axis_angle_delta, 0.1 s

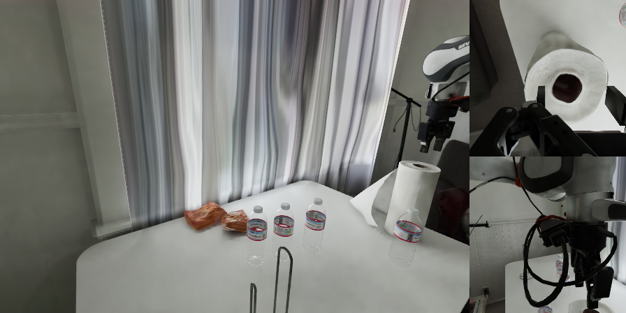R 410 -365 346, -2 0 -100, 26 97 -1, 65. Camera 185 624 547, 78 -55 -30, -58 -82 2

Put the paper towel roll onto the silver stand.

position: 0.9 -3.2 -0.5; rotation: 0.09 -0.98 0.16 1.1; gripper: 6.6
